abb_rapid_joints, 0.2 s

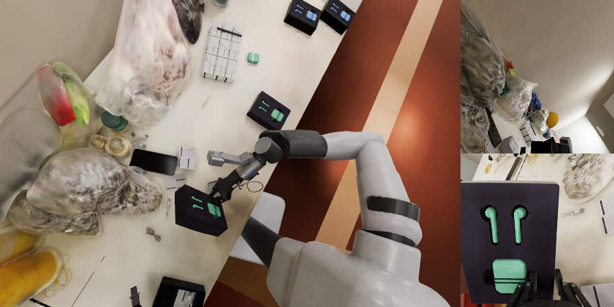R joints -30 51 4 -120 83 44 13, 316 -133 128, 38 79 -49, 31 -60 -74, 24. L joints 1 29 -5 -89 -72 56 -46, 442 164 214, 46 -88 7, -39 -13 91, 35. Camera 409 -186 782, -15 -18 -97, -93 -31 20
T_ROB_R: MoveAbsJ [-30.3,51.0,4.5,-119.5,82.5,43.9,12.9], vmax, fine, tool0;
T_ROB_R: g_MoveTo 24.2;
T_ROB_L: MoveAbsJ [1.2,28.7,-5.2,-89.3,-72.3,56.1,-46.4], vmax, fine, tool0;
T_ROB_L: g_MoveTo 35.5;

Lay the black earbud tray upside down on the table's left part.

T_ROB_R: MoveAbsJ [-25.5,47.9,-0.4,-118.5,82.8,43.2,11.3], vmax, fine, tool0;
T_ROB_R: g_MoveTo 0.0;
T_ROB_L: MoveAbsJ [0.8,30.7,-2.5,-87.8,-76.3,56.0,-47.5], vmax, fine, tool0;
T_ROB_L: g_MoveTo 35.8;
